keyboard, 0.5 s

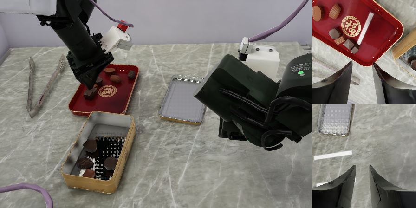R 151 378 352, 13 58 81, 99 -1 -15, 27. L -184 413 551, 23 93 29, 42 17 -89, 44. Camera 516, -1 68 73, 100 2 0

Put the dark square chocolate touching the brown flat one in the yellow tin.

R> x1 L> a10 f31 w76 k2 q14 l3
